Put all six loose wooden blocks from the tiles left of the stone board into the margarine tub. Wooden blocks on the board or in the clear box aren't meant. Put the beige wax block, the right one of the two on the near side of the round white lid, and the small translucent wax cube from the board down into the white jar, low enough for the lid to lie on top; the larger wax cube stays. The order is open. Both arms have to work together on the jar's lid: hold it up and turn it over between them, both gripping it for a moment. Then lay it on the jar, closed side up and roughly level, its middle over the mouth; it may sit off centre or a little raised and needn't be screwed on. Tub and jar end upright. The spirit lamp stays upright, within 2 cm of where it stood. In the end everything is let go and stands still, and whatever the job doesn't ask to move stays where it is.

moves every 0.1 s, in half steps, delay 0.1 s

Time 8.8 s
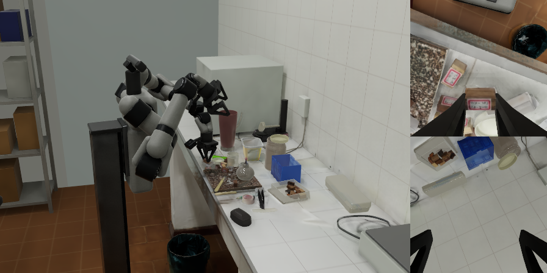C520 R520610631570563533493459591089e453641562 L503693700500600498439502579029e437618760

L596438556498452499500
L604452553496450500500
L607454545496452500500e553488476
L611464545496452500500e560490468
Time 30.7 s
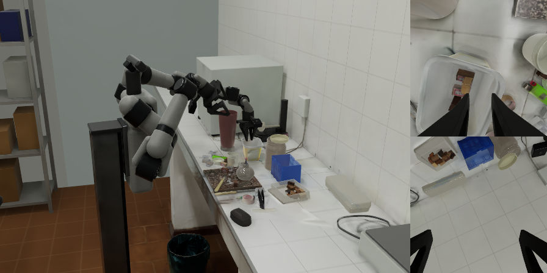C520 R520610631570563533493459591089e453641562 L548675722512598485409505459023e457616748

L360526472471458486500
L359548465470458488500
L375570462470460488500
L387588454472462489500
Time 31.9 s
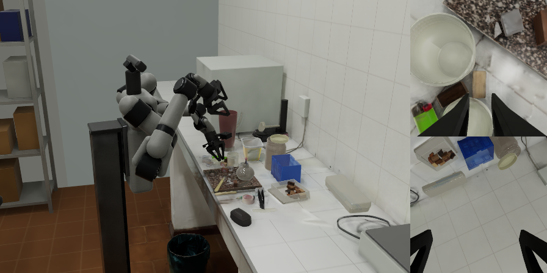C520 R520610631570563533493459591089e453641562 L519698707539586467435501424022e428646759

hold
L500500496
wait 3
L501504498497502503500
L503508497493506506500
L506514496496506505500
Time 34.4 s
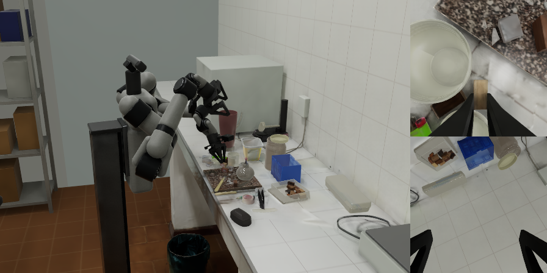C520 R520610631570563533493459591089e453641562 L520699704536586463433496426013e431643759

L505384493514522502500
L537378526520534504500
L561390553524542505500e551330497
L590414588530542506500e550346477
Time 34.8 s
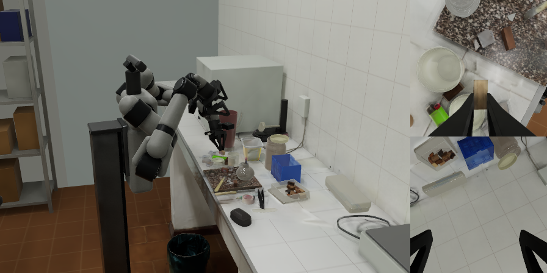C520 R520610631570563533493459591089e453641562 L520683706523591466421497439013e438628760

L600420588531544504500
L602448578527548507500
L596472571526548511500
L591510569526546511500
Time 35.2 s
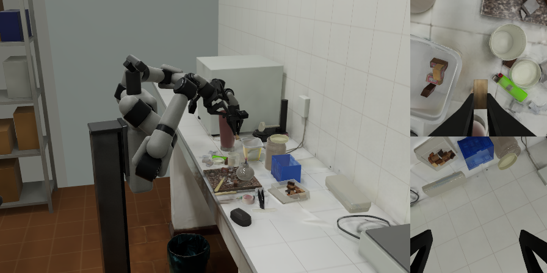C520 R520610631570563533493459591089e453641562 L539672725509597480406501465013e449608753

L586536561525546512500
L558570532521540511500
L532596506517536511500
L510592487508524507500
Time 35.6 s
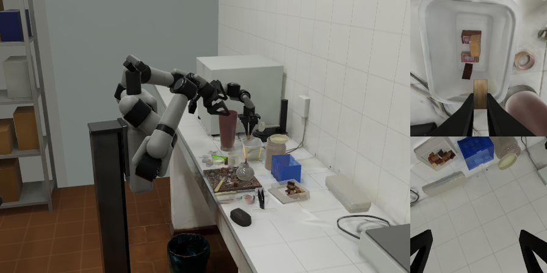C520 R520610631570563533493459591089e453641562 L553681739499600497400498492013e463611743

L504570484501508503500
L506530491501502498514e510508487
L508506501503500499507e507494488
L509494495
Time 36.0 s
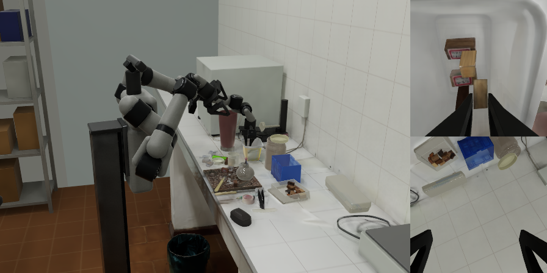C520 R520610631570563533493459591089e453641562 L553694739494600500400494498019e467618739

L509490489
L507490494
L506490496
L504492495
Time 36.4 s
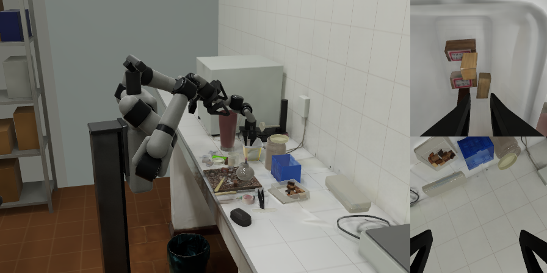C520 R520610631570563533493459591089e453641562 L553694738494600500400494498020e467617738

L503496497
hold
hold
hold
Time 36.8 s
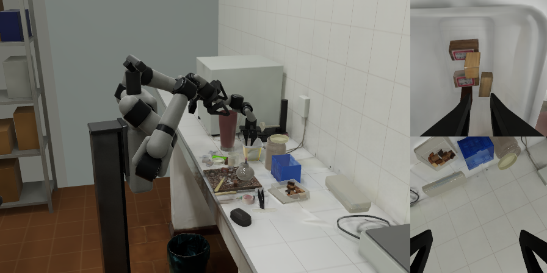C520 R520610631570563533493459591089e453641562 L554693738495600500400495498020e467617738

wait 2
L498470499
L500440500
L502394501
L499374513
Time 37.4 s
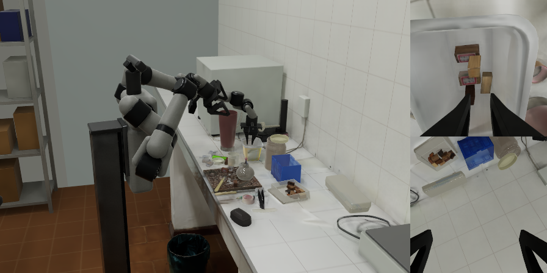C520 R520610631570563533493459591089e453641562 L555686735495600499400495501020e466613738

L488384508502514494500
L478408502505534489500
L455452495507548488500e439446538
L439480495510550487500e432450539
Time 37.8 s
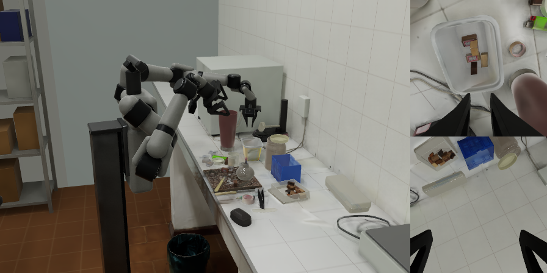C520 R520610631570563533493459591089e453641562 L551664734501600503402500522020e459602744

L435492489509554484504
L438494488509554484500
L440500489509554484511
L438512488509554484509
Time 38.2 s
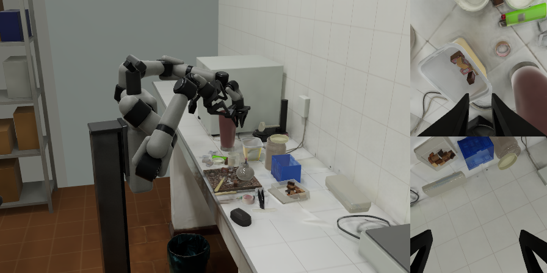C520 R520610631570563533493459591089e453641562 L539664728511599504417507555025e448596750

L441518485509554484513
L442522483509556484509
L445526480509556484507
L448532479509556484500
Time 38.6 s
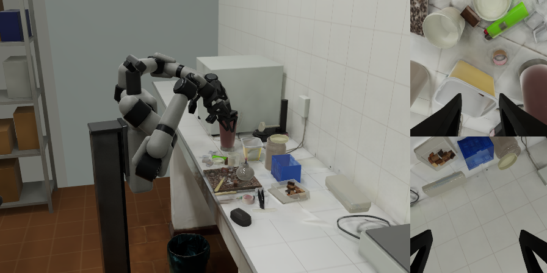C520 R520610631570563533493459591089e453641562 L528668723524597503447510584039e438593754

L454540479508556486500
L458548476508556486500
L466562478507554488500
L474568474505556489500
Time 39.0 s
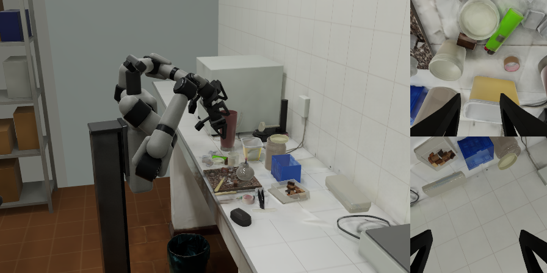C520 R520610631570563533493459591089e453641562 L520676718536593498487507599040e433594756

L491566479505554489500
L500566478505554489500
L512568481503536493500e526556506
L518570483501518498500e532558502
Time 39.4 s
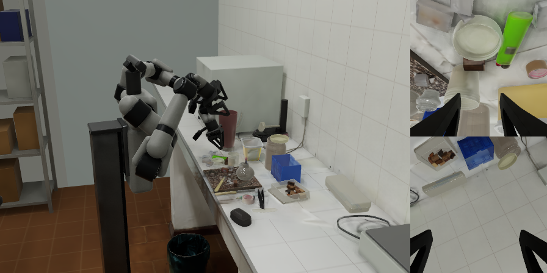C520 R520610631570563533493459591089e453641562 L519688715541590488524502597040e435602757

L515558489500506500500
L515540489
L509520493
L507508499
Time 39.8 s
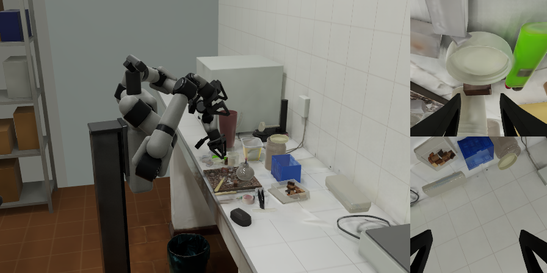C520 R520610631570563533493459591089e453641562 L521698713540591487529501596040e439609757

hold
hold
hold
hold
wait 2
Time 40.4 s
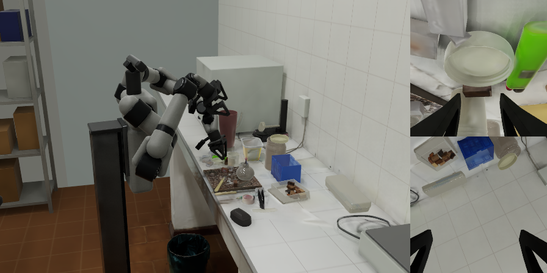C520 R520610631570563533493459591089e453641562 L522698713541590487529501596040e440610757

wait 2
L502500494
L505498487502496501500
L506504490
L507510494
L506520500
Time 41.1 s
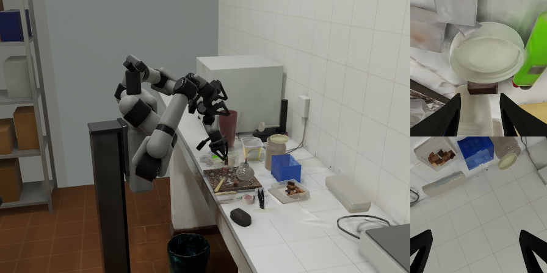C520 R520610631570563533493459591089e453641562 L523698711541590487529501596040e441611757

L509524499
L507516499500500500494
L504506500501500498494
L504500502503500499488
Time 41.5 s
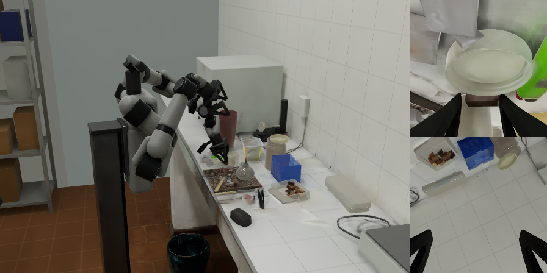C520 R520610631570563533493459591089e453641562 L524702711540591487528501596037e443613756

L502500501503500499488
L500502500502500501488
L497502501502500501494
L497500501500500500494
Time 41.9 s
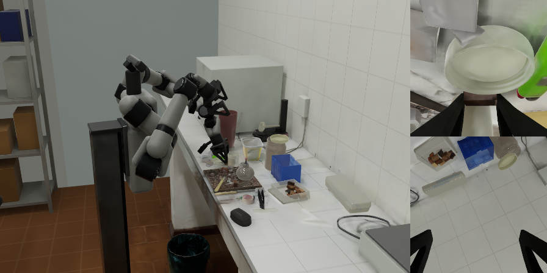C520 R520610631570563533493459591089e453641562 L525702711541590487528501596032e443613756

L499500502500500500494
L499502502500500500504
L496476509500498500500
L493452517499494502500
L495424528497472507500
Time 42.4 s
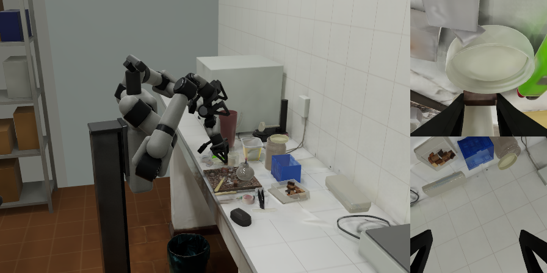C520 R520610631570563533493459591089e453641562 L524700711541590487528502596032e443612756

L502412538494452509500
L505410536493444512500
L510412539492442514500
L527408539491442511500
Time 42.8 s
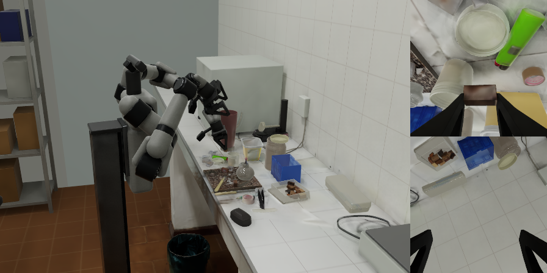C520 R520610631570563533493459591089e453641562 L523685716535594494496508600032e438603757

L535412547494440510500
L541420547493438512500
L548424541492440514500
L561434536491442511500
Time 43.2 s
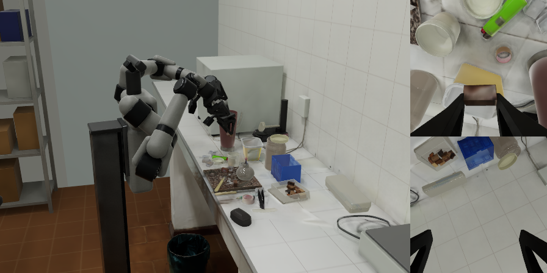C520 R520610631570563533493459591089e453641562 L530669726526596503454510588032e439596755

L568444530491442511500
L574472530490442513500
L580490526490444515500
L569528515488444514500
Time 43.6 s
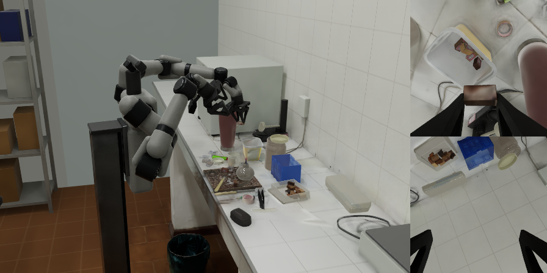C520 R520610631570563533493459591089e453641562 L545659735517598507421509560032e449596750

L555564507487444516500
L535590499486444518500
L521596496487442516500
L511598489491458511500
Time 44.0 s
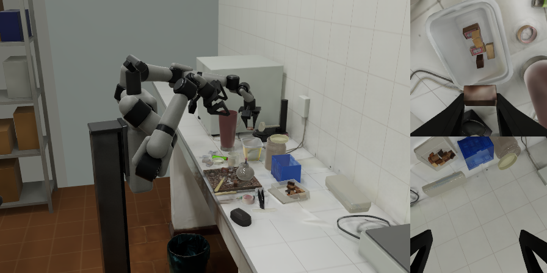C520 R520610631570563533493459591089e453641562 L555670738505600503403504522032e461605742

L504602491494472509500
L500590494496486505500
L502572494
L505536498499500497514
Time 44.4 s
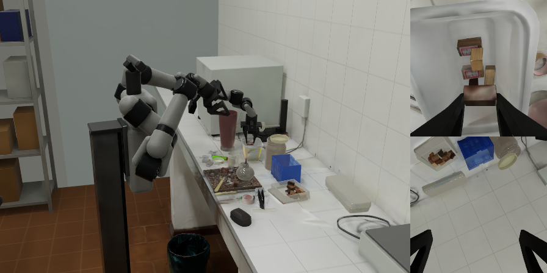C520 R520610631570563533493459591089e453641562 L555691737498600500400498504032e467614738

L505512498501500498507
L507498499
L505496498
L504496500
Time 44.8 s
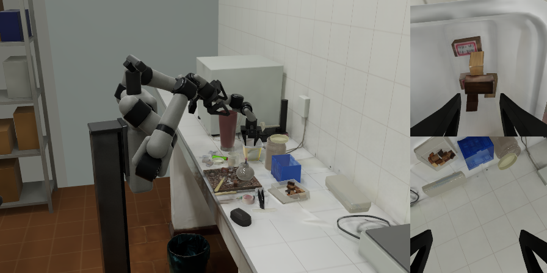C520 R520610631570563533493459591089e453641562 L555693737498600500400498504040e467616738

L504496500
L504496500
L504496500
L504496500
L502498501
L502498501
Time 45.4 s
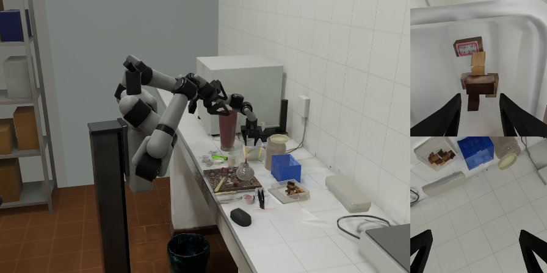C520 R520610631570563533493459591089e453641562 L556692737498600500400498504039e467616738

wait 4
L498468499500502500500
L496438498
L470426458501514498500
L435438426500522500500
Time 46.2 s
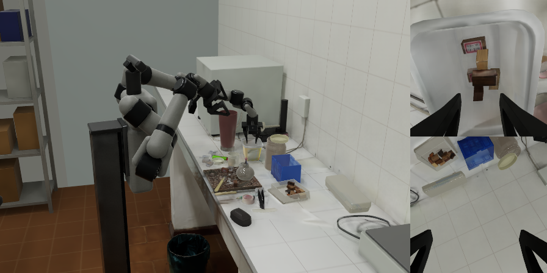C520 R520610631570563533493459591089e453641562 L556682733501600501400501509039e465611740

L415466401498528504500
L413482405499526502500
L414492403500524500494
L415494396499526502494
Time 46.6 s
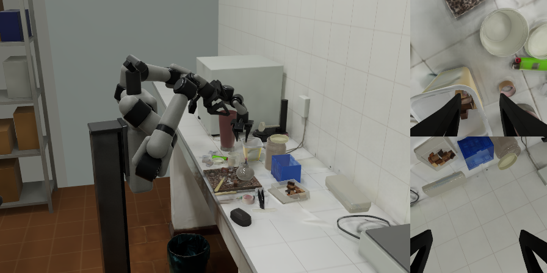C520 R520610631570563533493459591089e453641562 L541678714500600501404500527038e457604745

L415500395499526502491
L415506396500526500494
L412514393499526502500
L414518394499526502500
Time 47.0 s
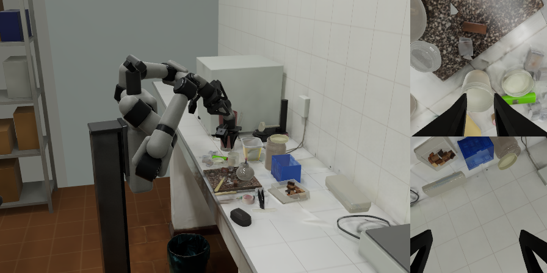C520 R520610631570563533493459591089e453641562 L522679691500600501411499546028e455600745

L420532399499526502500
L422542395499528502500
L450560432500518500500
L474574463499512502500
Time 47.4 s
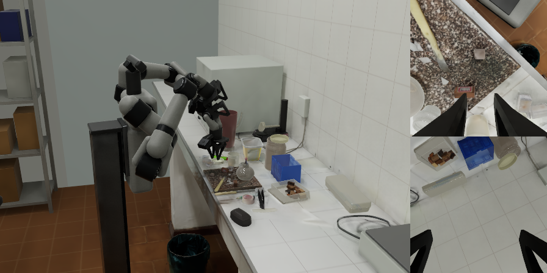C520 R520610631570563533493459591089e453641562 L509685674500600501419499559028e458602742

L489568489
L494552498
L495524496
L493510495
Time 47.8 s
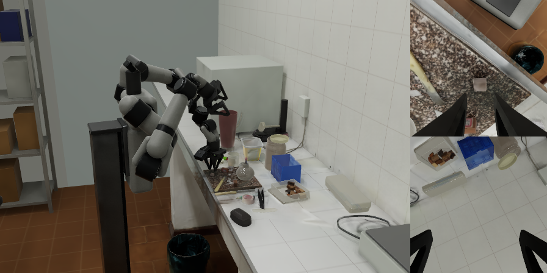C520 R520610631570563533493459591089e453641562 L508695672499600501421498562028e462607740

L494504500
L494504500
L494506500
L494506500
L496504498
hold
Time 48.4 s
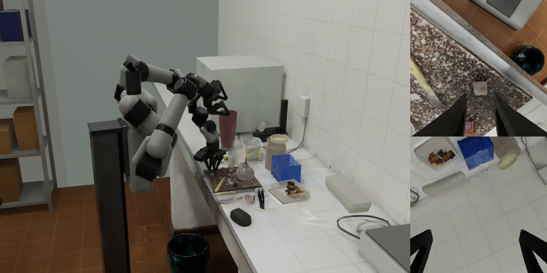C520 R520610631570563533493459591089e453641562 L507696671499600501421498562028e462608740

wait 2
L498506499500498500500
L498510499500496500500
L498518499
L502524501
L502518501501498498495
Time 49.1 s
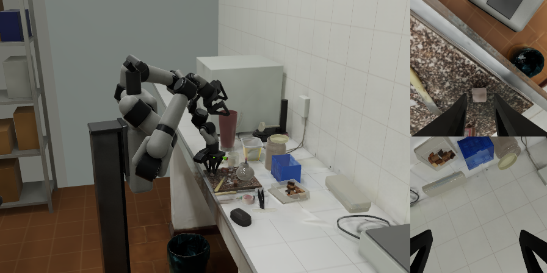C520 R520610631570563533493459591089e453641562 L507699671498600500421498561028e462610740

L502510501500498500495
L503502499500500500490
L502500501500500500490
L502500501500500500490
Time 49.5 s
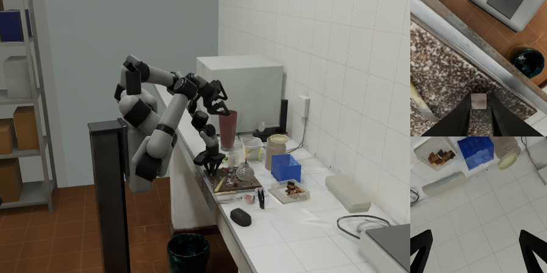C520 R520610631570563533493459591089e453641562 L507701671498600501420498560014e463611739

L502500501500500500493
L502500501500500500495
L502476501500500500495
L502454501500500500505
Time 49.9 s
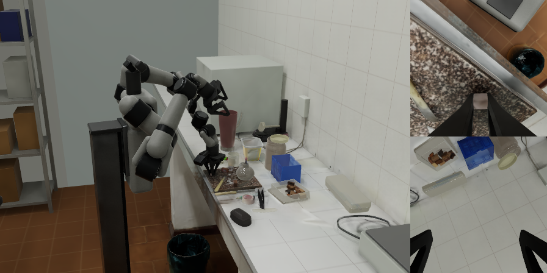C520 R520610631570563533493459591089e453641562 L507701671499600501420499560013e462610740

L517428522
L529420551
L547430582
L553442593
